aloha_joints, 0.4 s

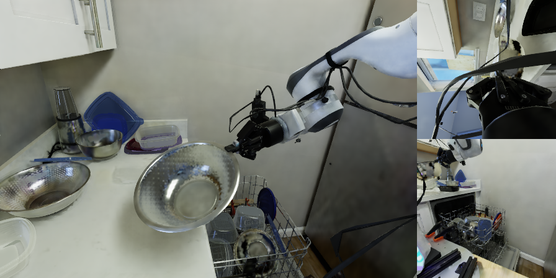R joints 13 -8 -6 -141 80 95 132, 384 312 242, -20 96 -19, 13 -16 -98, 2. Camera -110 522 516, 87 -26 -42, -27 -96 4
[0.233, -0.136, -0.098, -2.464, 1.392, 1.655, 2.299, 0.02]

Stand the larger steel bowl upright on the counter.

[0.271, 0.058, -0.071, -2.467, 1.546, 1.529, 2.168, 0.00]
